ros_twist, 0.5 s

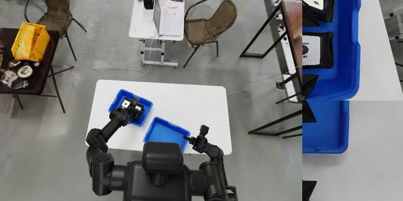R 281 -258 128, 29 7 -95, -33 -93 -17, 104. L 531 164 59, 53 -21 -82, -36 -93 0, 89. Camera 23 33 1507, 37 2 -93, 6 -100 1

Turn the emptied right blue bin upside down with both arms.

right_twist: {linear: {x: 0.000, y: 0.000, z: 0.000}, angular: {x: 0.00, y: 0.00, z: 0.00}}
right_gripper: {position: 0.104}
left_twist: {linear: {x: -0.048, y: -0.017, z: 0.081}, angular: {x: -0.01, y: 0.09, z: -0.01}}
left_gripper: {position: 0.104}
